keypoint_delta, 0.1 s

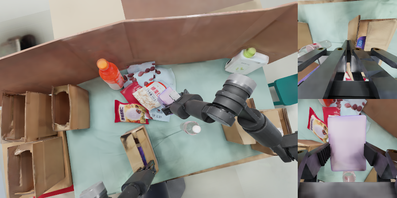R 97 642 70, -17 96 21, 77 0 64, 59. L 15 682 -204, 31 94 12, -88 34 -33, 0. Camera 868, 0 99 12, 100 0 0

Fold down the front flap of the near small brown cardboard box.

R500500500506501505495501495 L491507498501499498501499498
